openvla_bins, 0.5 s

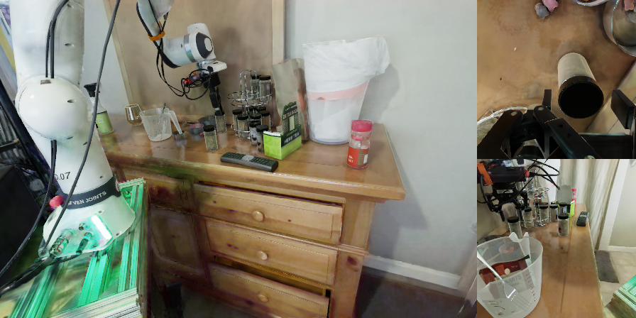R -84 -211 1038, 23 87 44, 1 -45 89, 63. Camera 360, -10 -89 -45

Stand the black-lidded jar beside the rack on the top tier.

129 138 133 128 128 128 186
